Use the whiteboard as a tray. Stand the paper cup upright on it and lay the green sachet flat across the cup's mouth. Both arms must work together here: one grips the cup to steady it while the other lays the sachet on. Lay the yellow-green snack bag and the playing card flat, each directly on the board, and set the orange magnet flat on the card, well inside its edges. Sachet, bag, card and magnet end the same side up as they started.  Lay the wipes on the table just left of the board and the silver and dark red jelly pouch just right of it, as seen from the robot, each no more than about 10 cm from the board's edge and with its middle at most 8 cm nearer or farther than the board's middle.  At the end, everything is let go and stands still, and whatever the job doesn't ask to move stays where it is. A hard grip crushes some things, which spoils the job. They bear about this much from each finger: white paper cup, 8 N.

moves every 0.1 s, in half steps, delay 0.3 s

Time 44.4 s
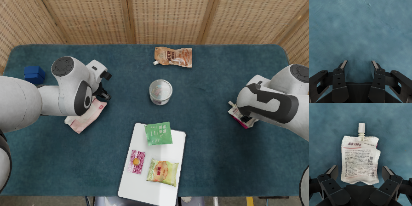C568 R604706320500600500573500569085e574565240 L448713345513598517580499440044e425572256

hold
R500516500
R498528499
R500540500
R501542503
R502532501
R497526498
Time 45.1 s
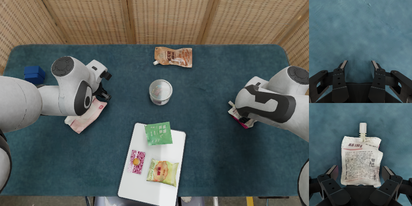C568 R604710320499600499573501569085e575566242 L448713345513598517580499440044e425572256

R496518495
R496520495
R496516495
R496512495
R498508496
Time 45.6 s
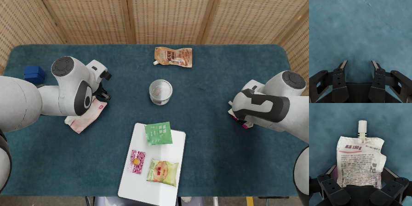C568 R604716320499600500572500569085e577570245 L448713345513598517580499440044e425572256

R498506499
R498504499
R498504499
R498504499
hold
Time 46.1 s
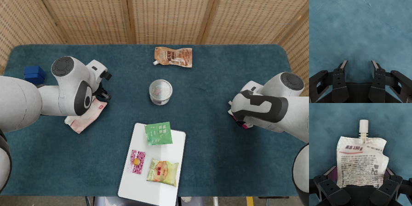C568 R604717320499600500572501569085e577570246 L448713345513598517580499440044e425572256

hold
hold
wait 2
R500500500500502500473
R500500500500502500473
R500500500500500500476
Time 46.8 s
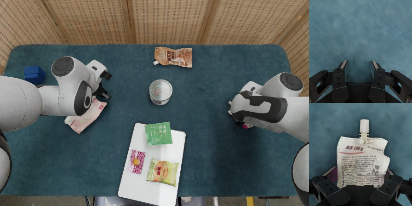C568 R604717320500600500573501569085e577570246 L448713345513598517580499440044e425572256

R499510497500500500482
R499514497500500500484
R499512497500500500484
R499504497500500500484
R499496497
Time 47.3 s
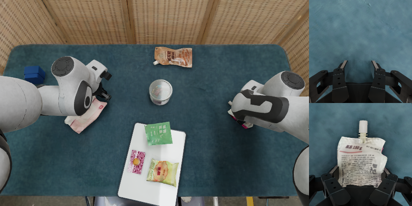C568 R604715320500600500573500568074e576569245 L448713345513598517580499440044e425572256

R499476497
R499454497
R500450500
R502458501
R503486499
R503494499
R503494502
R502492504
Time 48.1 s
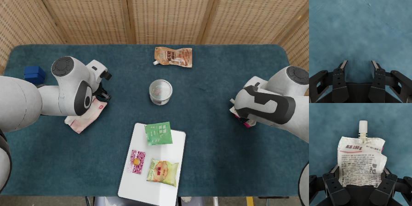C568 R603708320500600499573501568073e575566241 L448713345513598517580499440044e425572256

R502492504
R503492502
R502494501
hold
hold
hold
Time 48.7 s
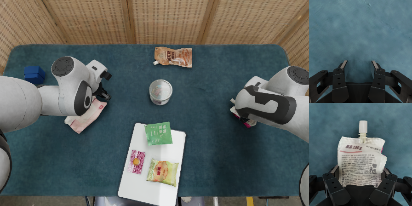C568 R604708320500600500573500568073e575565241 L448713345513598517580499440044e425572256

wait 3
R488494488500506500490 L494502494
R476490478500512500490 L490502489
R443488451500528500490 L483500485500494500500
R420490432501540498490 L481498486500490500500
R402496414501546498490 L473496486500480500500
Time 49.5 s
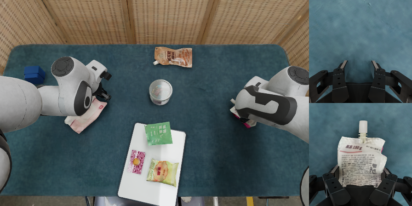C568 R602707319500600499575501566073e574564239 L447713345513598517580499440044e425572255

R400498410501550498490 L467498485500472500500
R402502412501552498490 L457498478499462502500
R403504413501552498490 L453498473500456500500
R401508413503550499490 L455498470502454501500
R402514414503550499490 L456498468500454500500
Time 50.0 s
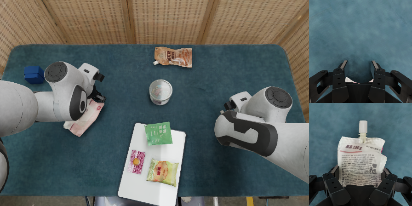C568 R580705299500600499595501531073e564556227 L440713342510598518590499456044e425571254

R412522425503544499490 L461498464499456502500
R424528437500536500490 L464496464500456500500
R459528468500522500490 L468498457500454500500
R483528490500508500490 L471500452500454500500
R501524506 L477498450499454502500
